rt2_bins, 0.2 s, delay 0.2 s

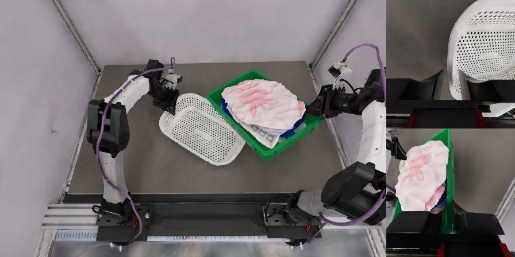R 310 -350 242, 63 48 -61, 37 -87 -31, 13. L 429 151 71, 21 -39 -90, -55 -80 22, 40. Camera -110 18 860, 49 3 -87, 0 -100 -4

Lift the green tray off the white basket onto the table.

0 127 128 127 129 129 128 255 127 132 137 128 128 128 137
